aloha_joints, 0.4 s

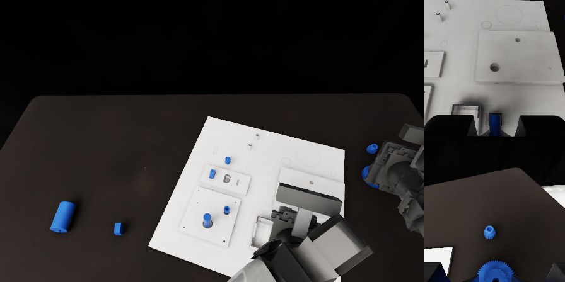R joints -21 113 60 21 0 0, 469 -436 33, 79 -32 -52, -37 -93 0, 45. L joints -60 127 96 -25 -25 -34, 308 -175 29, 62 -22 -75, -31 -95 2, 11. Camera 175 -36 559, 59 0 -80, 0 -100 -1
[-1.046, 2.214, 1.674, -0.436, -0.444, -0.593, 0.15, -0.374, 1.967, 1.053, 0.366, 0.006, 0.000, 0.60]

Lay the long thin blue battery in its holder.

[-1.072, 2.187, 1.571, -0.307, -0.522, -0.563, 0.00, -0.379, 1.986, 1.052, 0.370, 0.000, -0.003, 0.60]
